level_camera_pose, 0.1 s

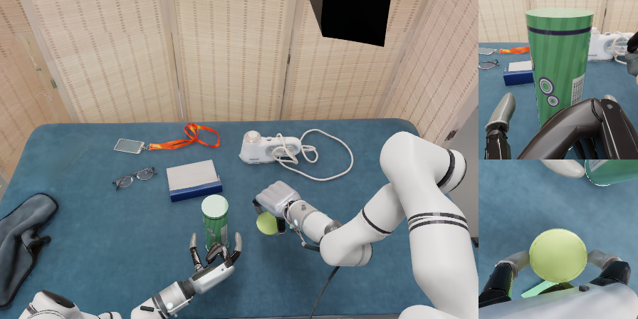R 94 820 488, 0 100 -1, -57 1 82, 65, tips 13 85 133, 5 137 157, -7 76 90, -25 81 80, -43 81 72. L -47 819 441, -3 17 99, 100 0 3, 93, tips 17 69 142, 29 150 151, 30 76 89, 42 82 72, 60 82 66. Camera 937, 1 76 65, 100 -2 0
R523705372500600499443501582065t500500500i500500500m500500500r500500500l500500500 L488705360497517599600500503093t500500500i500500500m500500500r500500500l500500500

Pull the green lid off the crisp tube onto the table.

R527719371500600500452500588021 L484703351497518598600500503098
